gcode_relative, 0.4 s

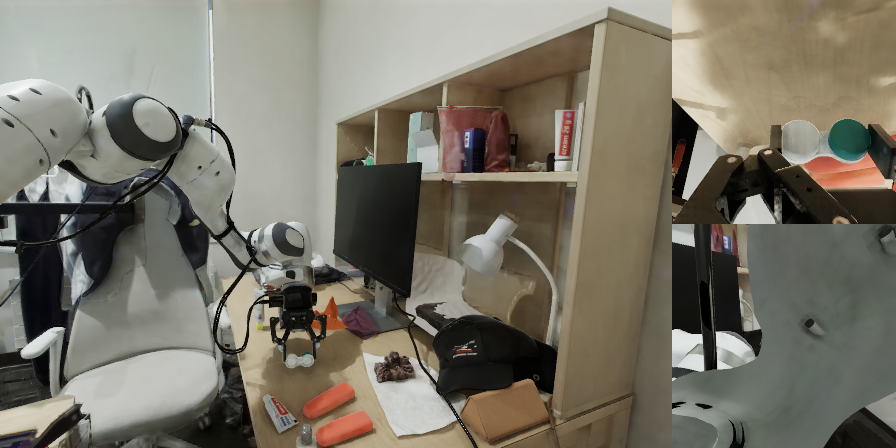R 566 166 44, -23 -53 -82, 92 -39 -1, 65. Camera 234 -486 461, 54 83 -13, 84 -55 2

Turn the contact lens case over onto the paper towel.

G91 G1 X-0.1 Y0.2 Z0.4 A0.0 B0.0 C0.0 S24.9
